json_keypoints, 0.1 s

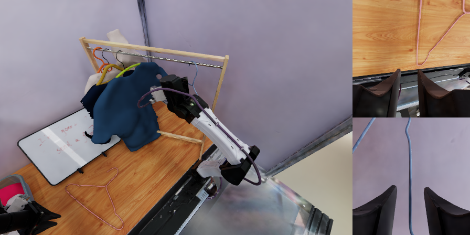R 276 -446 444, 66 -71 -25, 30 -6 95, 40. L 301 273 138, 1 -34 -94, 29 -90 33, 23. Camera -69 -51 834, 45 -44 -77, -70 -71 0
{"right": {"points": [197.4, -361.1, 473.8, 267.3, -444.5, 415.2, 285.4, -447.9, 472.1]}, "left": {"points": [299.6, 313.3, 251.3, 307.6, 253.4, 145.4, 295.1, 292.5, 131.2]}}

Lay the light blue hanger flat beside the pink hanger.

{"right": {"points": [197.4, -361.1, 473.8, 268.0, -444.6, 417.3, 284.7, -447.8, 470.0]}, "left": {"points": [300.1, 312.7, 249.2, 307.8, 252.4, 143.4, 295.0, 291.6, 129.2]}}
